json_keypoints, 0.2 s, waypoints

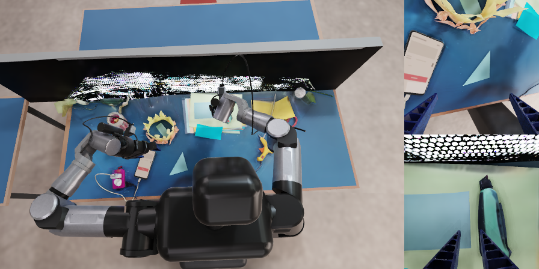R 544 -90 68, 45 -1 -89, -2 -100 0, 28. L 284 270 172, 8 -42 -90, 18 -89 43, 102. Camera 47 25 1209, 29 0 -96, -4 -100 -1
{"right": {"points": [489.4, -89.0, 174.5, 544.4, -65.6, 67.6, 543.4, -113.9, 67.4]}, "left": {"points": [274.0, 319.8, 280.3, 295.0, 215.4, 197.8, 272.8, 323.9, 145.6]}}

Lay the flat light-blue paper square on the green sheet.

{"right": {"points": [437.4, -125.6, 271.8, 492.5, -64.1, 165.2, 491.2, -187.2, 164.5]}, "left": {"points": [274.6, 321.3, 280.4, 295.3, 215.6, 199.1, 273.2, 324.6, 145.5]}}
